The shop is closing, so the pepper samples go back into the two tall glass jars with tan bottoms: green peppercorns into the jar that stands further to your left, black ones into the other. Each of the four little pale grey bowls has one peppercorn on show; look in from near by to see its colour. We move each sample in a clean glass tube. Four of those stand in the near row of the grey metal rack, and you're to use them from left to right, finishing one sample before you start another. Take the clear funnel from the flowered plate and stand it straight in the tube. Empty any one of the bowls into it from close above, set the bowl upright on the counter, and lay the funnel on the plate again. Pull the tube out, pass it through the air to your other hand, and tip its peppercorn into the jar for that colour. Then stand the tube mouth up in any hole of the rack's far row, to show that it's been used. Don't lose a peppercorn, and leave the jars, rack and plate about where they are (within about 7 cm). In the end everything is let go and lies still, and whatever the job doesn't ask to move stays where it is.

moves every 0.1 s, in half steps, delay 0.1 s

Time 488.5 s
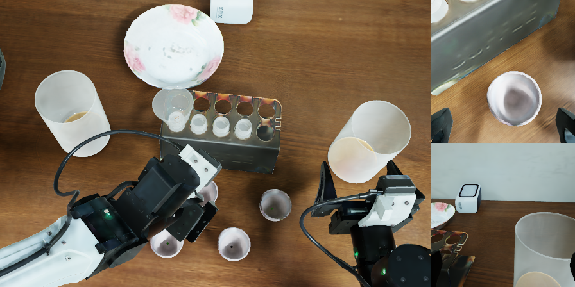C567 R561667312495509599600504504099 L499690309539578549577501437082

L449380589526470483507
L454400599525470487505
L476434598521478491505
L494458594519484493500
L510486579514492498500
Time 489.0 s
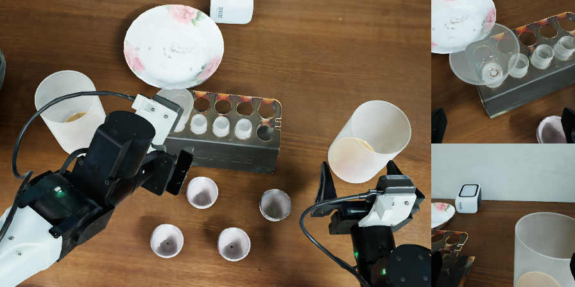C567 R561667312495509599600504504099 L489673325536566566589498454091

L517500568510496501500
L522502560508500503500
L521504554506500503500
L520498546506502501500
L517492540508502501500
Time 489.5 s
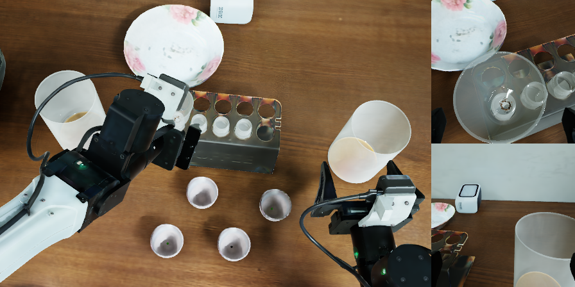C567 R561667312495509599600504504099 L491677335534565568590499457091

L514484530508502501492
L511482525508502501492
L509480523508502501500
L509480521508502501500
L509480521508502501500
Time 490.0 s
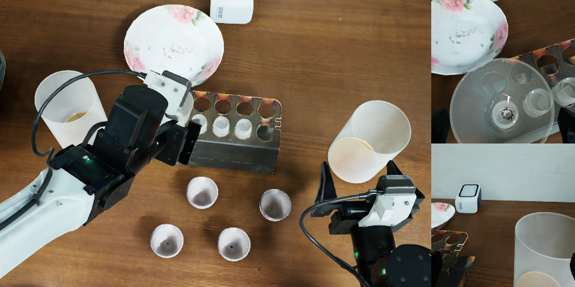C567 R561667312495509599600504504099 L492678337533565568590499457084

L509480521508502501500
L506484517506502501500
L503492510
L502496504
hold
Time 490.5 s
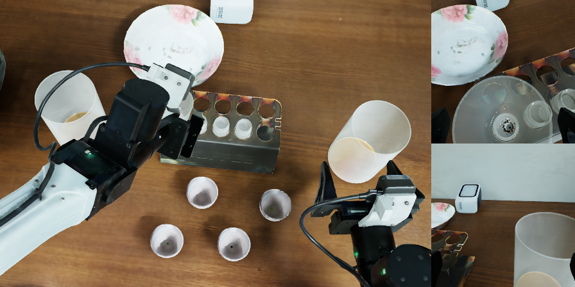C567 R561667312495509599600504504099 L493676340534563570590500456084

hold
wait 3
L500500500500500500495
L500500500500500500495
L500500500500500500492
L500500500500500500492
